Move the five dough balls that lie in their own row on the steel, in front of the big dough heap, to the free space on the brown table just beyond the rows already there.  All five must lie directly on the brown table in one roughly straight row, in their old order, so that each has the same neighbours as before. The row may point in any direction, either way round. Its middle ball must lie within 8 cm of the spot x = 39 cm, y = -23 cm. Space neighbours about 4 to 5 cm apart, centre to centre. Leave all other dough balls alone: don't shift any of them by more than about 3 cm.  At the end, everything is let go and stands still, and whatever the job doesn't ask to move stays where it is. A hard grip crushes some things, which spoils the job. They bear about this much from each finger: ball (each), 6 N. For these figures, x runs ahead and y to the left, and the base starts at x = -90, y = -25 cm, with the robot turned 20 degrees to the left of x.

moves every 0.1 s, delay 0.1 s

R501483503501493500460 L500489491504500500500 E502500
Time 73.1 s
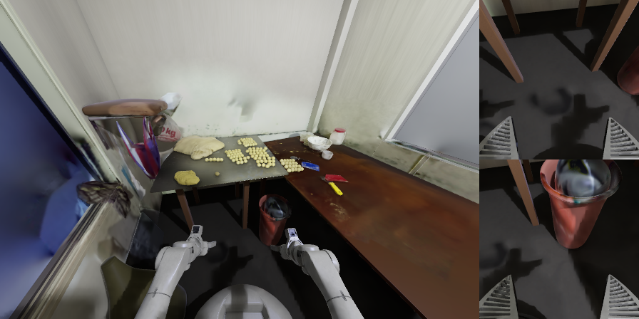C533 R561716346499587550600500501119e554610228 L448715350502585552600498499119e436609228 E500533

R502466507503486500460 L500478482508500500500
R506459507503483499460 L500476474509500500500
R507460505503483499472 L500477472508500500500
R507460505503483500481 L500477472508500500500
R507460505502483500500 L499476472509500500500
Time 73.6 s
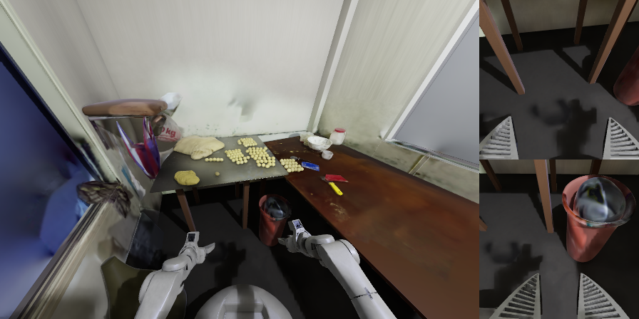C533 R561699350485584552597501526048e570609227 L448703342502577564600498499119e436605210 E500533

R509460506503483499500 L499476472509500500500
R508458508503483500500 L500476471508500500500
R506457509503482500500 L500476472508500500500
R507456511504482500500 L500476473509500500500
R507456512504483501500 L500476473509500500500
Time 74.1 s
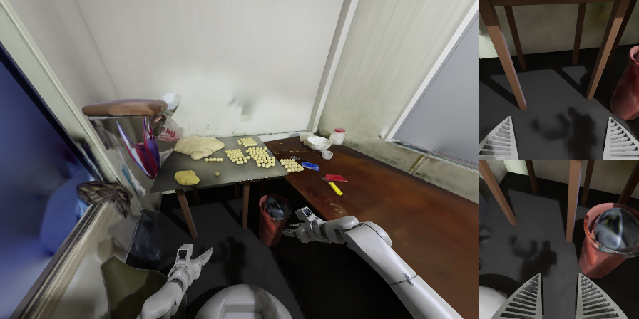C533 R563679352468582548584501554046e593604231 L448690330502565576600498499119e437594190 E500533

R506457511503483501500 L500476472508500500500
R506457510503483501500 L500475473508500500500
R507456511504483501500 L500475473509500500500
R507457511503483501500 L500475473509500500500
R507457511503483501500 L500477472508500500500
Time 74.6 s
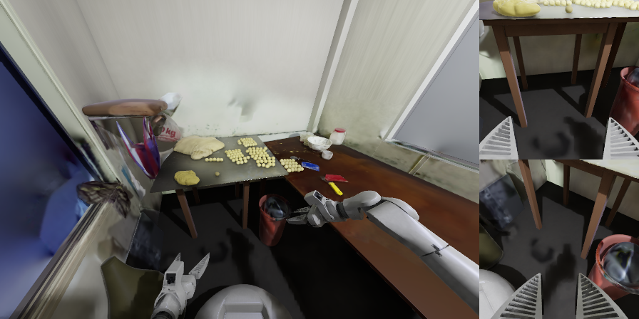C533 R564657356451578539563501578046e610593240 L448676319502552586600499499119e437580176 E500533

R507456512503483502500 L500476473508500500500
R505456511503483502500 L500476473509501500500
R505471510502490501500e515478519 L500487482505501500500
R504488507502497500500e510486507 L500498492
R505497504
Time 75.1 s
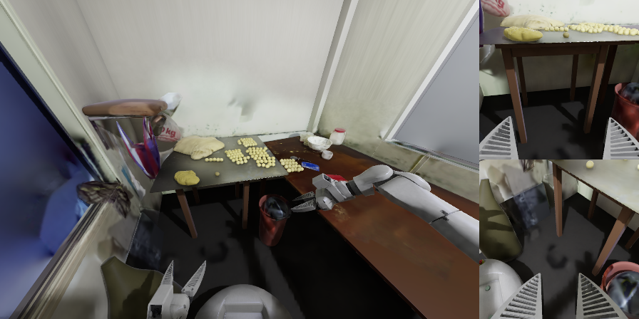C533 R566641359440575528542501591046e618583252 L448666309502541591600499498119e437571169 E500533

hold
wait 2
B505499503
B510499506
B515499508
B519498509
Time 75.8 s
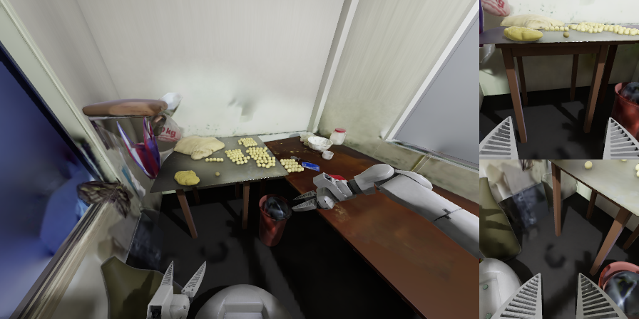C533 R566640360440575528542500591046e619582253 L448666309502541591600499498119e437571169 E500533

B520498510
B521498511
B521498511
B521497511
B521497511
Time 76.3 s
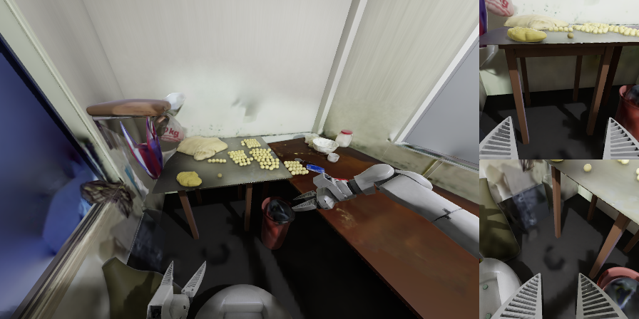C533 R570634360440575528542500591046e623576252 L452659309502541591600499498119e441564169 E500533

B521497511
B521497511
B521497511
B522497511
B522497511
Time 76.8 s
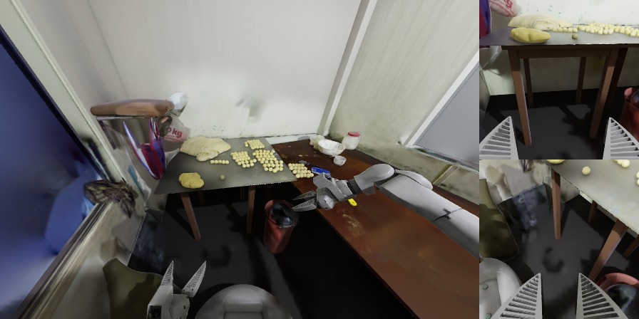C533 R567637362440575528541500591046e621580255 L450663310501541591600499499119e440568170 E500533

B522498510
B521498510
B521498511
B521498511
B521498511
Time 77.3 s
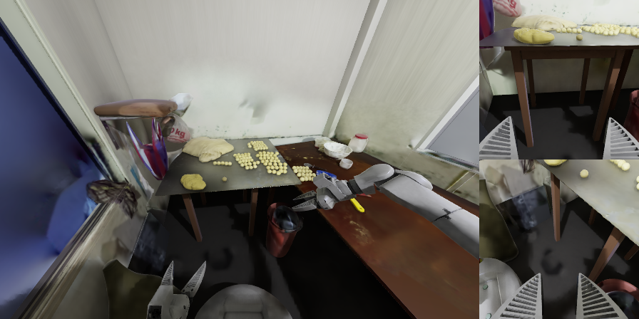C533 R567640359440575529543500590046e618582251 L449666310503541591600499497119e436571170 E500533

B521498510
B521498511
B521498511
B521498511
B521498511
